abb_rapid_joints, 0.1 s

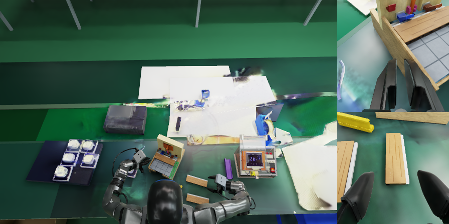R joints -34 -72 91 43 79 -61 62, 199 -226 46, 27 83 -49, 95 -31 0, 57. L joints -32 48 -22 11 -29 22 -44, 327 113 82, 45 -71 -54, -83 -56 5, 10. Camera -97 -6 1178, 57 0 -82, -1 -100 -1
T_ROB_R: MoveAbsJ [-33.7,-71.9,91.2,43.4,78.8,-60.6,62.5], vmax, fine, tool0;
T_ROB_R: g_MoveTo 56.8;
T_ROB_L: MoveAbsJ [-32.1,47.8,-21.9,10.9,-29.3,21.8,-43.8], vmax, fine, tool0;
T_ROB_L: g_MoveTo 9.6;

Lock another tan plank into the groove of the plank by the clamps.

T_ROB_R: MoveAbsJ [-34.0,-70.2,90.6,46.9,79.9,-60.1,65.1], vmax, fine, tool0;
T_ROB_R: g_MoveTo 62.1;
T_ROB_L: MoveAbsJ [-34.1,48.1,-23.2,15.5,-27.2,17.5,-47.9], vmax, fine, tool0;
T_ROB_L: g_MoveTo 9.1;
